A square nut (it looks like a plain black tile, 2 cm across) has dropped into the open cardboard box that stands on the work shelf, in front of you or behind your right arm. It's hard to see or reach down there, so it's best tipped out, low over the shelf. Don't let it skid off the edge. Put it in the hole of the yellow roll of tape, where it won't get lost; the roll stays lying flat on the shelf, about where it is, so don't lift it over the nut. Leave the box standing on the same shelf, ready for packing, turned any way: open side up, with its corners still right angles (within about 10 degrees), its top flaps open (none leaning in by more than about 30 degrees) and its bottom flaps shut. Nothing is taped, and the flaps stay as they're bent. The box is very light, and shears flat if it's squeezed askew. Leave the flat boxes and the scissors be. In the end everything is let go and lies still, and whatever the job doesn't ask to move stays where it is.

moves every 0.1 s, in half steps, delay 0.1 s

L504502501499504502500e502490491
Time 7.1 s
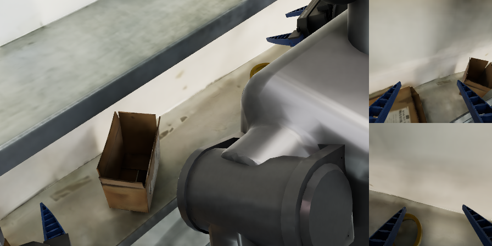C551 R556667461432557546554497584101e634654379 L439639320467526591594498535101e520648258

L513506503496512505500e507466467
L523516504495518503500e514434441
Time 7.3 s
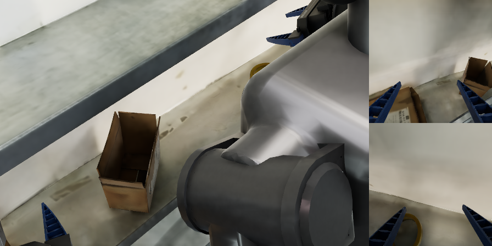C551 R556667461432557546554497584101e634654379 L441638321470526592595501531101e520645255

L528532501494518498500e518412431
L526546491492512493500e515402436
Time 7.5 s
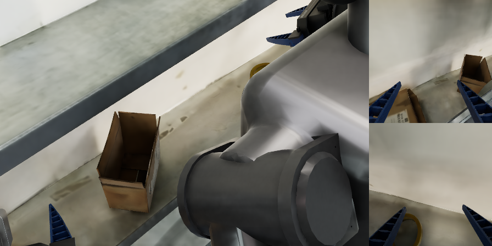C551 R556667461432557546554497584101e634654379 L443641321476527593597502524101e522637249

L522550484492506491500e511410451
L513540485494502489500e505440470
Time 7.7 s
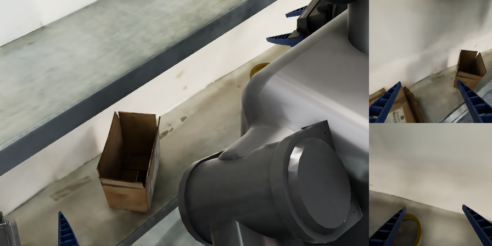C551 R556667461432557546554497584101e634654379 L445645320479529593598501521101e523628244

L507520492497500495500e500474487
L501504498
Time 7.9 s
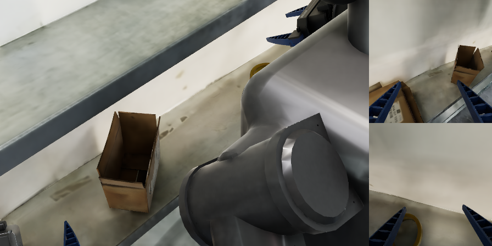C551 R556667461432557546554497584101e634654379 L446648319480531593598499521101e523624242

hold
hold
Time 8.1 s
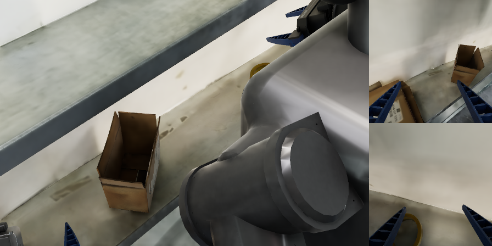C551 R556667461432557546554497584101e634654379 L446648319480531593598499521101e523624242

hold
L502506507500502500500e496498499
L506518526500508500500e483498498
L514536551501514498500e469498497
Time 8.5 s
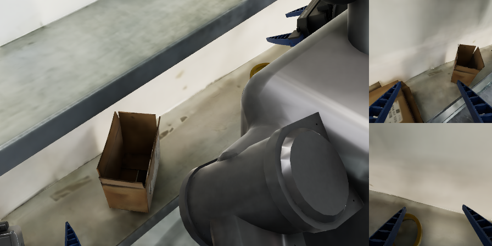C551 R556667461432557546554497584101e634654379 L447649321482531593598499519101e521624241

L525552572502520501500e457498498
L541566581500522500500e450496499
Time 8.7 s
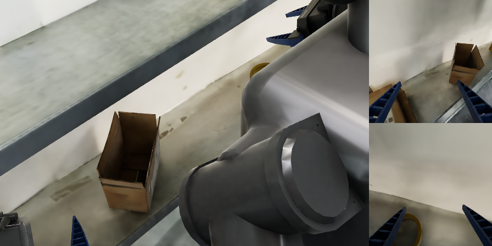C551 R556667461432557546554497584101e634654379 L449654328488531594599500512101e518623241

L556576582497524497500e445492500
L568584574494526498500e443490501
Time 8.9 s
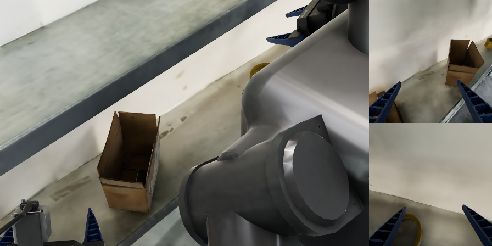C551 R556667461432557546554497584101e634654379 L454662336496532595600500504101e512622241

L576586562493524499500e445490503
L577582545490522499500e452488504
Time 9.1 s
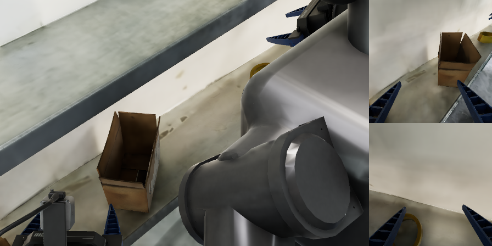C551 R556667461432557546554497584101e634654379 L461671343504534594600501496101e507621241

L573572529490518499500e459488504
L558556516492514501500e469490505
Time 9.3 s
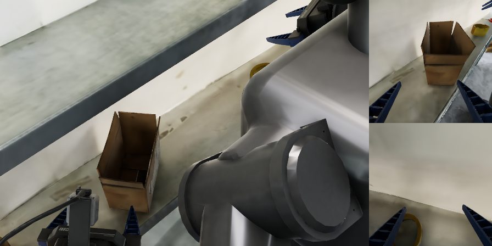C551 R556667461432557546554497584101e634654379 L468679346510538592599501489101e502620241

L537534506494510498500e482494503
L514512502e492500501
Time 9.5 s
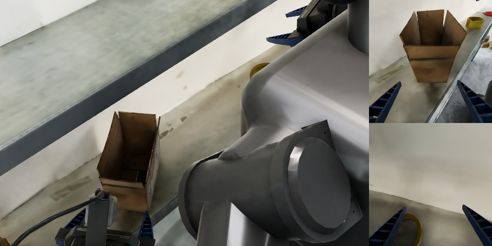C551 R556667461432557546554497584101e634654379 L473683347514540591599500485101e500620242

hold
hold
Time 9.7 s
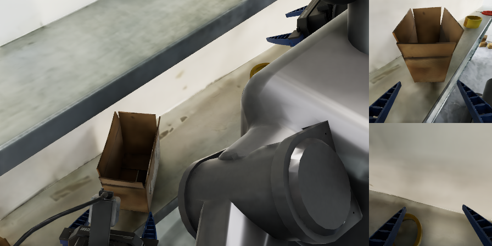C551 R556667461432557546554497584101e634654379 L473683347514540591599499485101e500620242

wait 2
L500500506
L501500508
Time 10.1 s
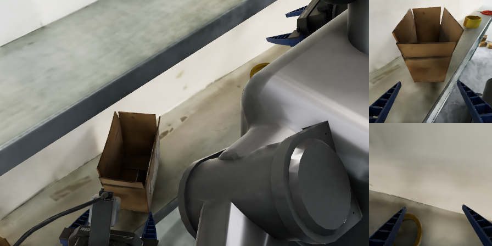C551 R556667461432557546554497584101e634654379 L473683347514540590599499484101e499620242

L501502517
L502504523502498501500
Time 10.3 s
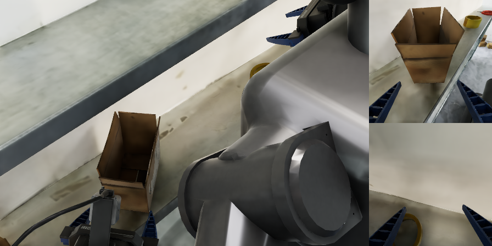C551 R556667461432557546554497584101e634654379 L473684348514540590599499485101e499620242

L502502525
L502502525
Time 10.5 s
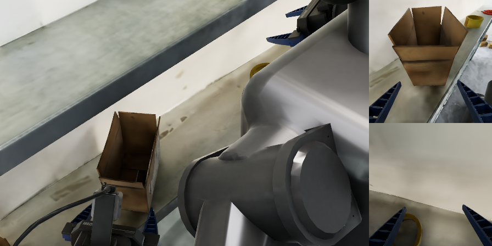C551 R556667461432557546554497584101e634654379 L473684351514540591599500485101e498621243

L503500527
L503500527
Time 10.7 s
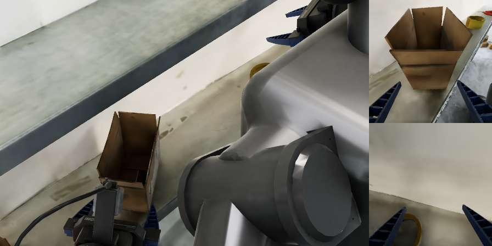C551 R556667461432557546554497584101e634654379 L474684353513540591599500485101e497622244

L505502525
L503502524
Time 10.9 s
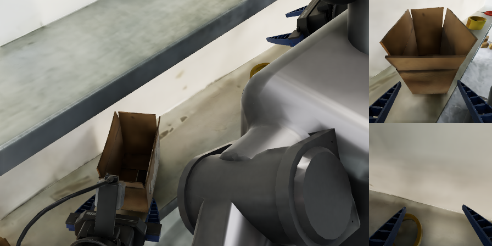C551 R556667461432557546554497584101e634654379 L474685356513540591599500485101e495623245

L503502527
L503500527
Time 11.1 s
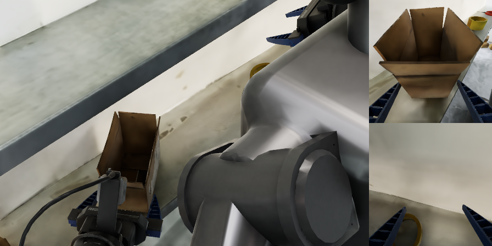C551 R556667461432557546554497584101e634654379 L474685358513540591599500485101e493624246

L505500525
L503502524
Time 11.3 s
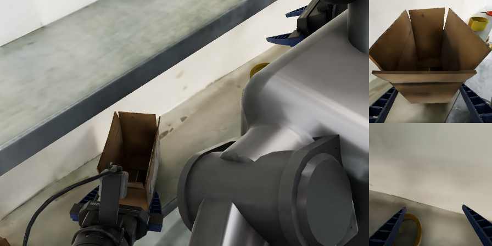C551 R556667461432557546554497584101e634654379 L475685361513540591599500485101e492624247

L501500514
L501500508
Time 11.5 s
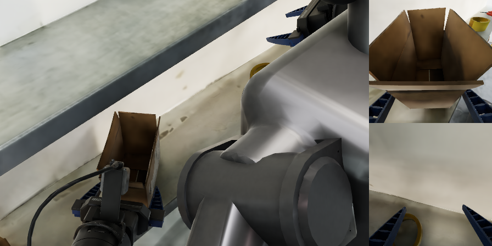C551 R556667461432557546554497584101e634654379 L475685362514540591599500485101e491625247

L501500508
L501500508500500500494
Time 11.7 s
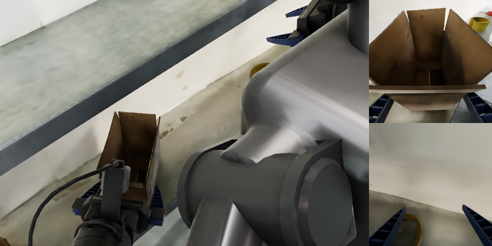C551 R556667461432557546554497584101e634654379 L475686363514540591599500485101e490625248

L499498504500500500494
L499498502500500500488
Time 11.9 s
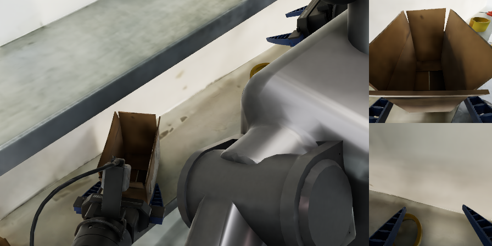C551 R556667461432557546554497584101e634654379 L475686363514540591599500485097e490625248

L499498502500500500488
L499498502502500501488
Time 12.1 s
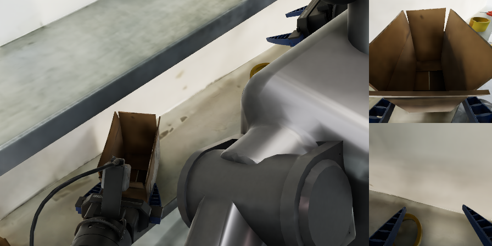C551 R556667461432557546554497584101e634654379 L475685363514540591599500485087e489625248

L500500500502500501488
L500500500500500500488
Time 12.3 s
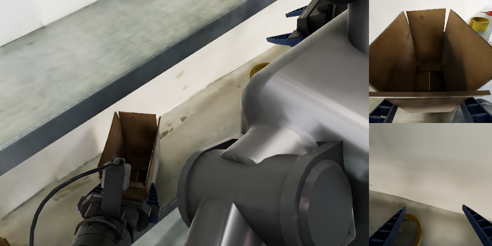C551 R556667461432557546554497584101e634654379 L475685364514539591599500485083e490625248

L498500499500500500489
L498500499500500500494
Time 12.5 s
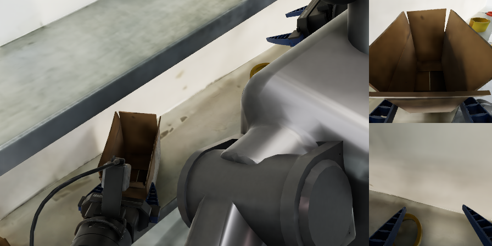C551 R556667461432557546554497584101e634654379 L475685364514540591599500485083e490625248

L500500500500500500494
L501490498502498504494
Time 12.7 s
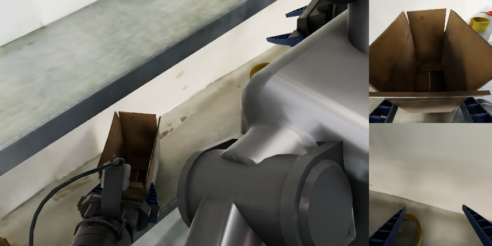C551 R556667461432557546554497584101e634654379 L475685364514540591599500485083e490625248

L498482496501496508504
L498480490504492520500
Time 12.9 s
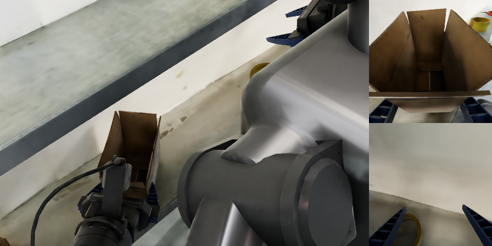C551 R556667461432557546554497584101e634654379 L475684363511539591599503486083e491624247

L497480485508490528500
L500480482509486529500
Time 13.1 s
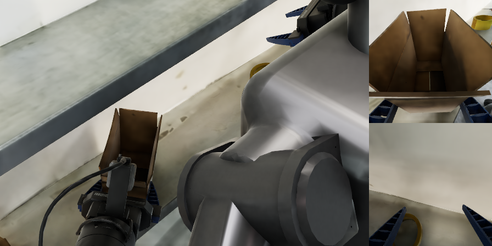C551 R556667461432557546554497584101e634654379 L475682362505538593598514489083e497624245

L497480482509484529500
L497486485507488522500
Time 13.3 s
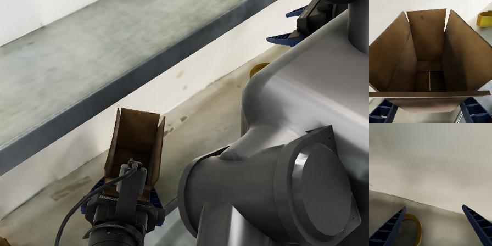C551 R556667461432557546554497584101e634654379 L475680360496534594596526495083e506625243

L496490489504492517500
L498494496503496508500
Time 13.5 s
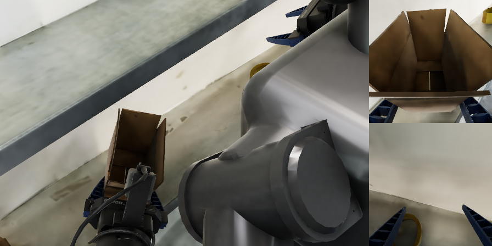C551 R556667461432557546554497584101e634654379 L474679359491532594595532498083e512627243

hold
hold
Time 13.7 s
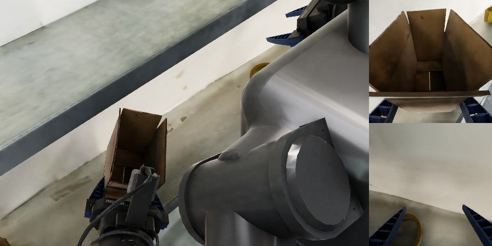C551 R556667461432557546554497584101e634654379 L474678359490532594594533499083e514627243

hold
hold
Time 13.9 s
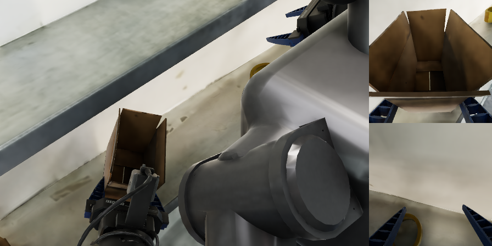C551 R556667461432557546554497584101e634654379 L474678359490532594594533499083e514627243

L498498499497498510500
L496496499494498519500
L498494499491498526500
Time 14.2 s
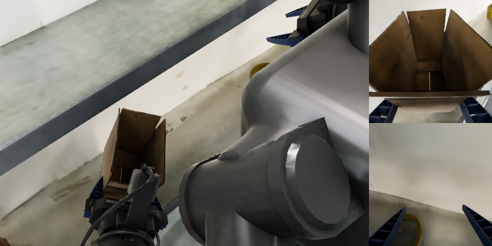C551 R556667461432557546554497584101e634654379 L474678359487533594592539500083e514626242

L497494497490496533500
L500494500490498533500
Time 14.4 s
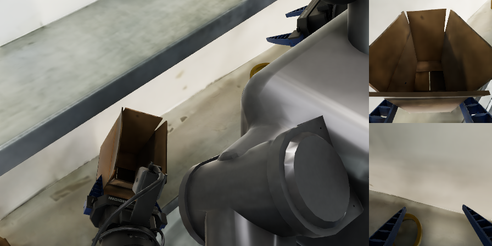C551 R556667461432557546554497584101e634654379 L473677359481534592586551499083e514624241

L498496499488498532500
L500494500488498535500
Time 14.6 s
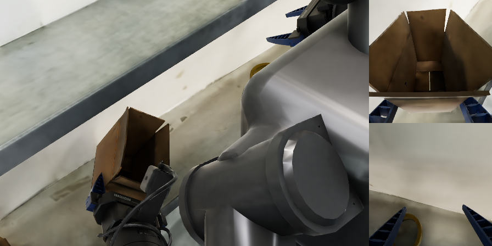C551 R556667461432557546554497584101e634654379 L472677358475535590579561498083e510621241

L503494500490498533500
L502494501490498533500
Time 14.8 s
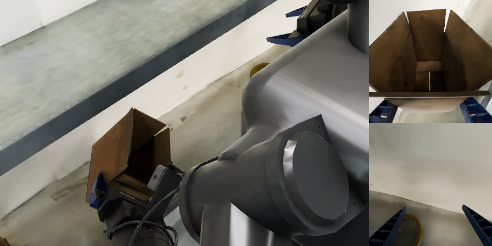C551 R556667461432557546554497584101e634654379 L471676358469535588570571496083e505619240

L499494502488498532500
L499492502490496531500
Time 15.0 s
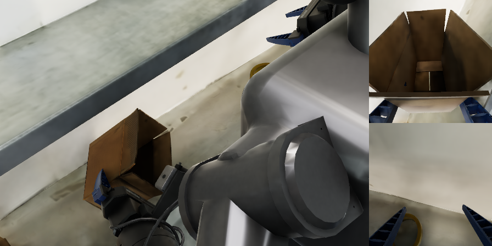C551 R556667461432557546554497584101e634654379 L471676358464535586561579493083e503618241

L499492502491496532500
L497492500490496533500
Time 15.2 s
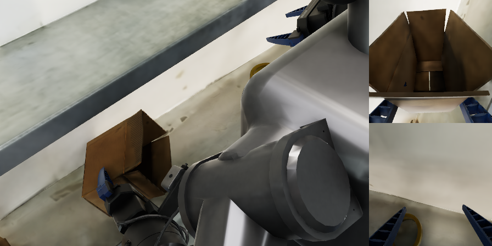C551 R556667461432557546554497584101e634654379 L470675358458534584550586491083e503620241

L497492500490496533500
L496490502493496533500
